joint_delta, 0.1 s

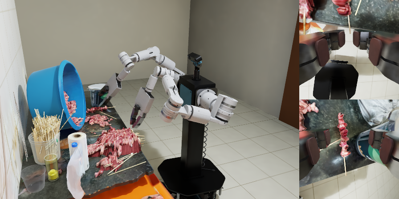R joints 33 100 124 42 -67 77 31, 696 -334 882, 47 -51 -72, -8 -84 54, 101. L joints -21 88 -16 -92 -91 97 -104, 510 60 806, 34 -15 -93, 15 -97 21, 30. Torso joints 10. Base. Head 0 26. Camera 883 1755 1640, -26 -90 -34, -96 28 0

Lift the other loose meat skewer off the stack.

R500500500500500500500499 L509501507496509493498498 B500500500
